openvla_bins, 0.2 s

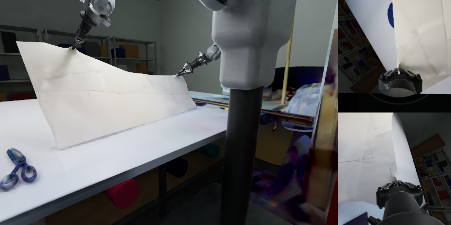R 71 -296 1374, -83 46 33, -36 -88 33, 9. L -482 -327 884, -69 52 50, 16 79 -59, 9. Camera 297, 0 -97 -24

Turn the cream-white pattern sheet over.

123 113 125 140 126 139 0 128 106 120 147 141 139 0
